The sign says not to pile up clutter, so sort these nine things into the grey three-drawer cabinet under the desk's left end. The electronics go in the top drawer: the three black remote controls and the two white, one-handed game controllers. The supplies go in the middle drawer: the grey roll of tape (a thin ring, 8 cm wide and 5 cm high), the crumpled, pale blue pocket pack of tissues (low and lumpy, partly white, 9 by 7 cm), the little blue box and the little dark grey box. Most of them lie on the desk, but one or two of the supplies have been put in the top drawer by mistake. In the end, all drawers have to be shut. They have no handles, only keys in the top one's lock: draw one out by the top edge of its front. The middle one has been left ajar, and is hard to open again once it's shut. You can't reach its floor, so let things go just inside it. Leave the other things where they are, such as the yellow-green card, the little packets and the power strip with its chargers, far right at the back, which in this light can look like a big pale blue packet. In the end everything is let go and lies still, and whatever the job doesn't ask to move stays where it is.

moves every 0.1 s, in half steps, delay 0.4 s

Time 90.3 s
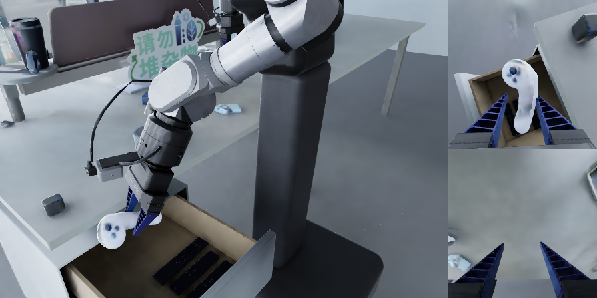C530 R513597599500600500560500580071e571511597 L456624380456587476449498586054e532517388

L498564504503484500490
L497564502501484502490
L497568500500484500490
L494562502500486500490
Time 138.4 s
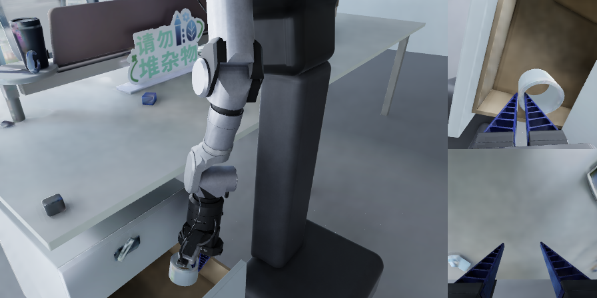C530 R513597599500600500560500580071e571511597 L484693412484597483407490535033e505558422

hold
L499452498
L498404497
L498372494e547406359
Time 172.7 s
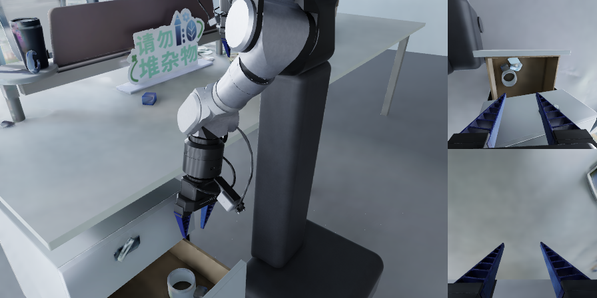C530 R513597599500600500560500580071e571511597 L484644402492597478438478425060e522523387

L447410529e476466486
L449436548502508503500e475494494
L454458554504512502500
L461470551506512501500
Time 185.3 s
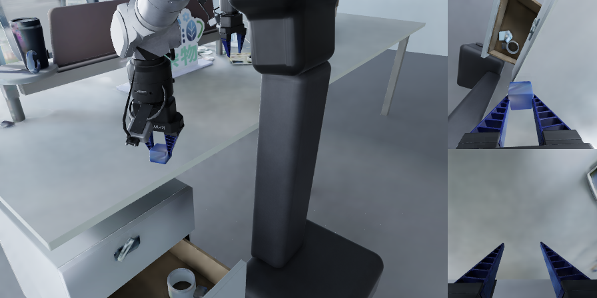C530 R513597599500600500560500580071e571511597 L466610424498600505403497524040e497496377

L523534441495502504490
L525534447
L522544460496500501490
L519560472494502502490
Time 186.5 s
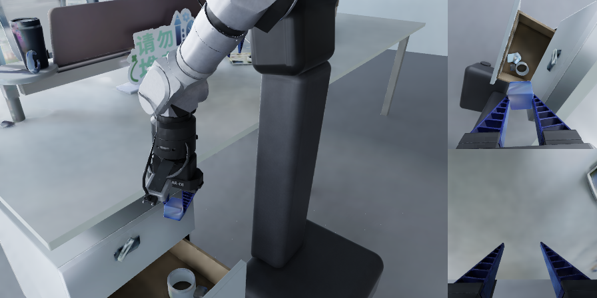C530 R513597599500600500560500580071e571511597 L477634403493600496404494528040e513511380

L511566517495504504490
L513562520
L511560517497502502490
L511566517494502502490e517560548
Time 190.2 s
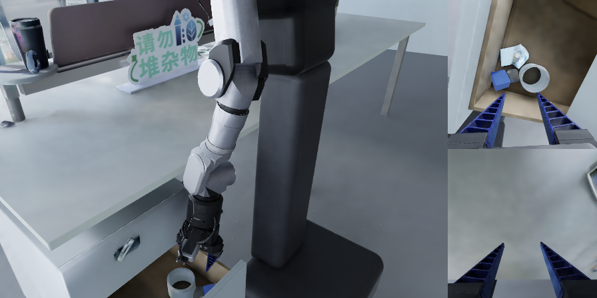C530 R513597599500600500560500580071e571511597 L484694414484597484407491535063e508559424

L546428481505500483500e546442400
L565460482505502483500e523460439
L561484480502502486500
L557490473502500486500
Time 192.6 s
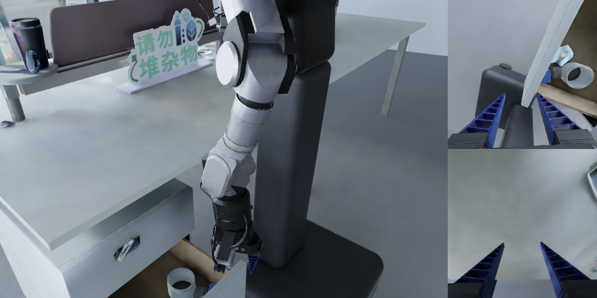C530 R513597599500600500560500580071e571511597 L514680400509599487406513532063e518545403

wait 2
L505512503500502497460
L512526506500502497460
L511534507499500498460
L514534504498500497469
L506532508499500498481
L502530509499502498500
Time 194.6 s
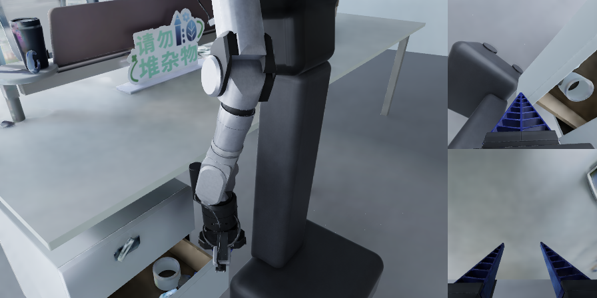C530 R513597599500600500560500580071e571511597 L502691417504600498400504495000e510555415

L464500526510466513500
L467500523509468511500
L469500522509468511500
L472500522509468511500
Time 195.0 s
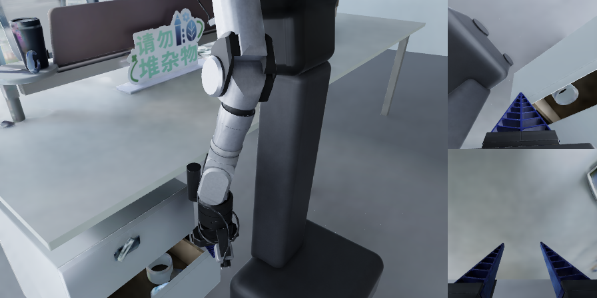C530 R513597599500600500560500580071e571511597 L496691422497600504404498473000e510555416

L472500522510468510500
L461500531511470511500e463508511
L453500537511478514500e468510520
L459500532507490512500
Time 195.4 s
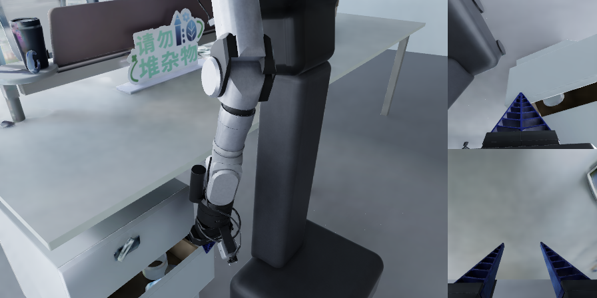C530 R513597599500600500560500580071e571511597 L491691426487599508414493449000e510556417

L464500526505490509500
L470500521505490506500
L470500521505492506500
L473498521504494505500
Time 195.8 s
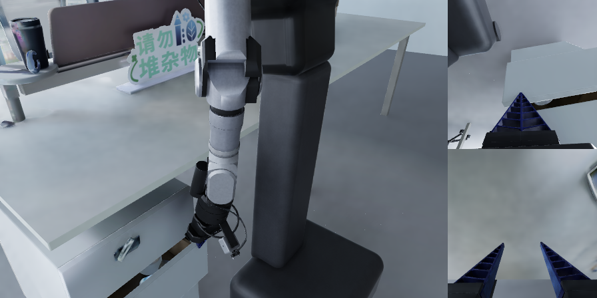C530 R513597599500600500560500580071e571511597 L483691432477597512427491432000e505557419

L476498519504496505500
L481498515504494505500
L484500512
L484500512502496503500
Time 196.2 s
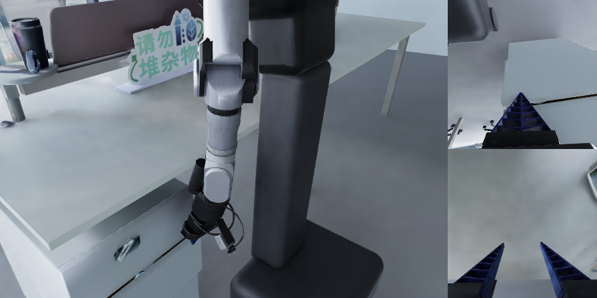C530 R513597599500600500560500580071e571511597 L480691435474596512432491427000e504558422

L483498514502496503500
L483498514502498503500
L487498513
L491498507
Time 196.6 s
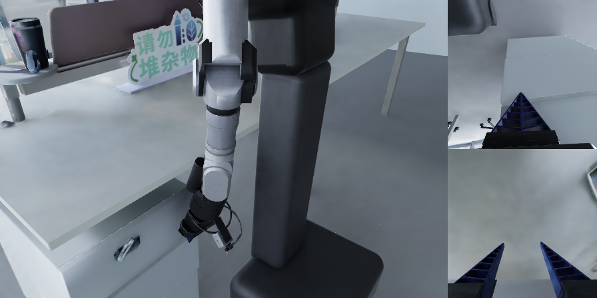C530 R513597599500600500560500580071e571511597 L478691436472595512435490425000e503559424

L494498505
L495500507
L494500505
L494498505
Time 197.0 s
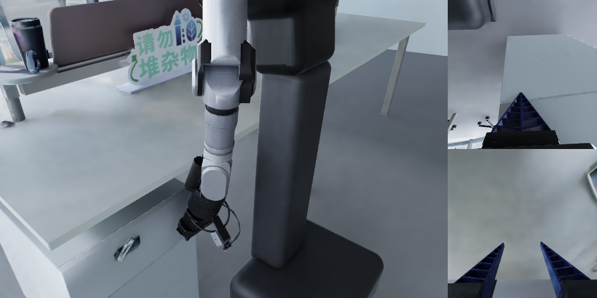C530 R513597599500600500560500580071e571511597 L476691438471595513436490424000e503559425

L495498504
L497498505
L495500504
L495500504
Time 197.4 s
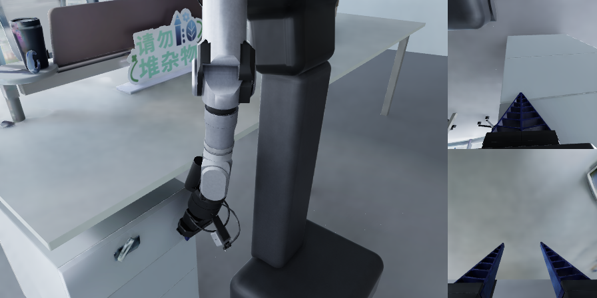C530 R513597599500600500560500580071e571511597 L476691438471595513436490424000e503559425

L495500504
L495498504
L495498504
L495498504
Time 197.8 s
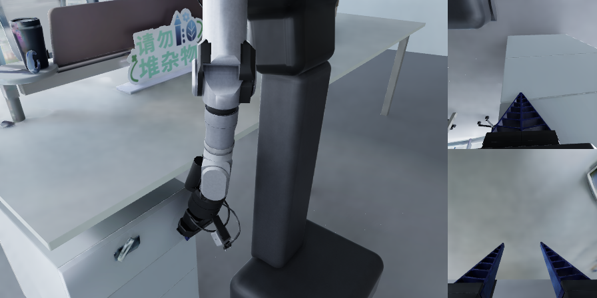C530 R513597599500600500560500580071e571511597 L476691438471595513436491424000e503559425

L497500502
L497500502
L497500502
L497498502
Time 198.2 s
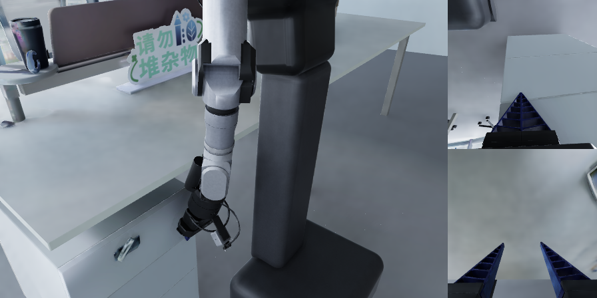C530 R513597599500600500560500580071e571511597 L476691438471595513436490424000e503559425

L497498502
L497500502
L497500502
L497500502
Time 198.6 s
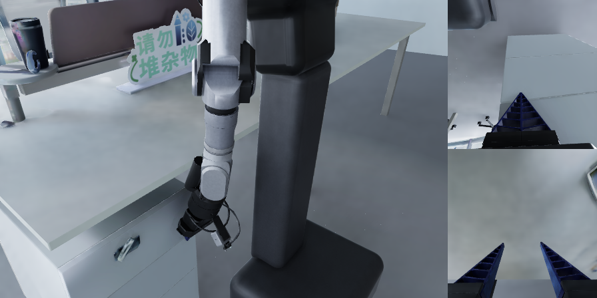C530 R513597599500600500560500580071e571511597 L476691438471595513436491424000e503559425

L497500502
L497500502
L518476478498500501540
L540450453497500500540
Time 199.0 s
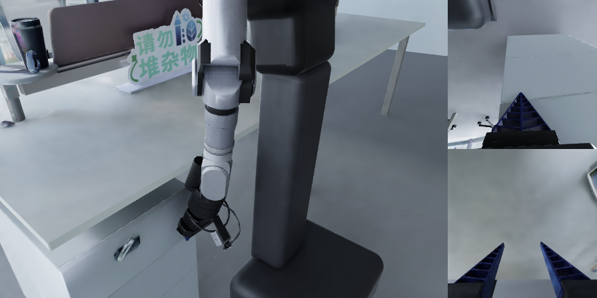C530 R513597599500600500560500580071e571511597 L476691438471595513436491424000e503559424

L548430429498494497540e568436383
L552420414497494492540e540422379
L547406417495498491537e506406375
L547400425497500490523e488398385
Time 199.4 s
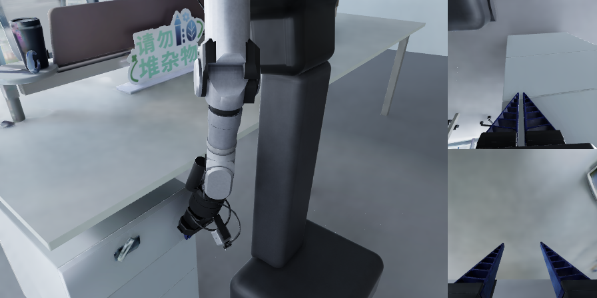C530 R513597599500600500560500580071e571511597 L477689438470594513434490425019e505557420

L541404432497502490508
L533408438498500491500
L525446457498500494500
L519484482
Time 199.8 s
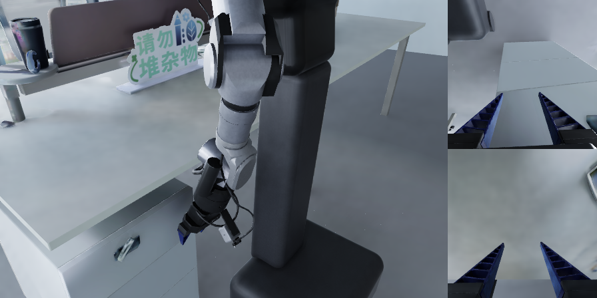C530 R513597599500600500560500580071e571511597 L482673423471595509437489423075e511543399

L510500497
L511502494
L511502491
L511502491
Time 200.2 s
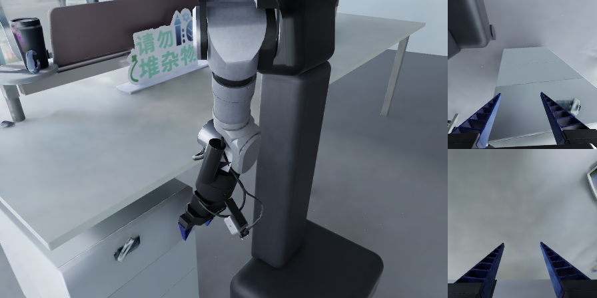C530 R513597599500600500560500580071e571511597 L486659413475596508436490424079e508528386

L508500494
L506500495
L503500498
hold
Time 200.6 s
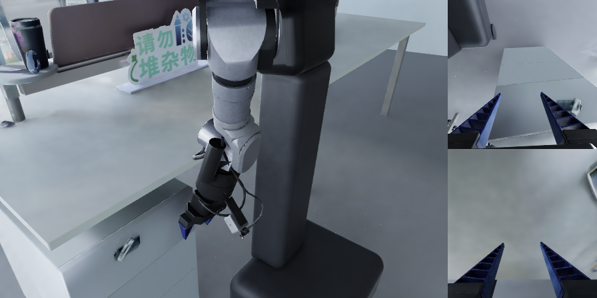C530 R513597599500600500560500580071e571511597 L486659414475597508436490424079e508528386

hold
hold
hold
hold
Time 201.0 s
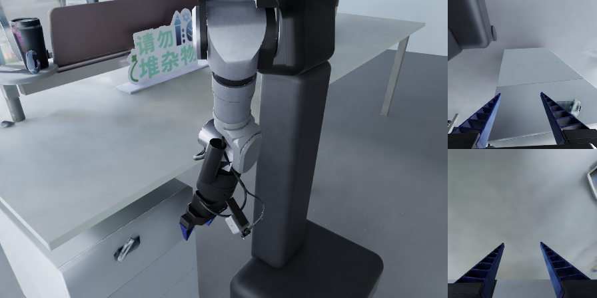C530 R513597599500600500560500580071e571511597 L487659413476597508436490424079e508528386

hold
hold
hold
hold
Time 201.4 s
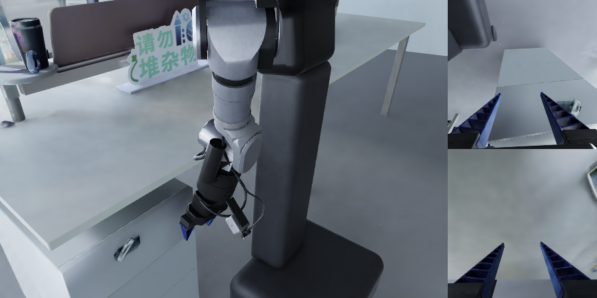C530 R513597599500600500560500580071e571511597 L487659413476597508436490424079e508528386

hold
hold
hold
hold
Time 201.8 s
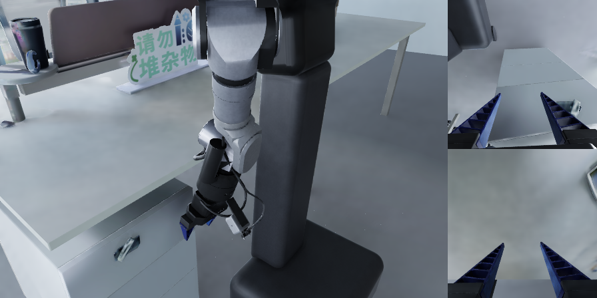C530 R513597599500600500560500580071e571511597 L487659413476597508436490424079e508528386

done
